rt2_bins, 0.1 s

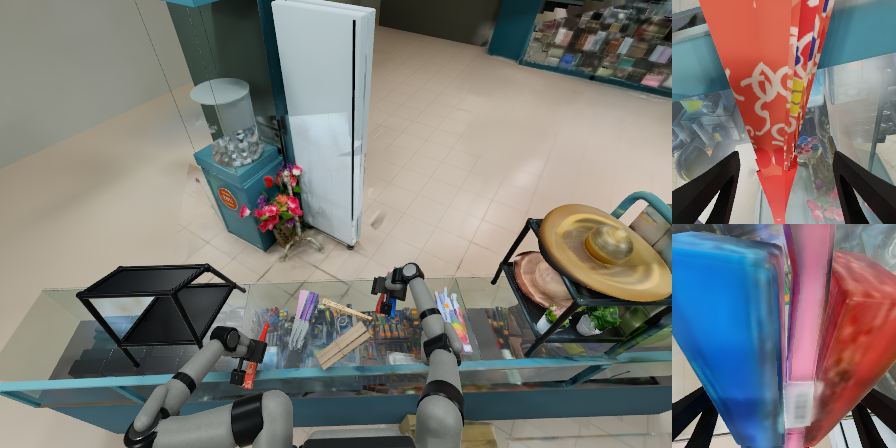R 580 -189 29, 17 -6 -98, 30 96 0, 84. L 372 322 24, 21 -4 -98, 23 97 1, 64. Camera -74 32 1166, 68 -2 -73, -4 -100 -1

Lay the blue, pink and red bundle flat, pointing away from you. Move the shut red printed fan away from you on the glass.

0 128 128 128 128 128 127 128 128 128 128 127 128 129 187
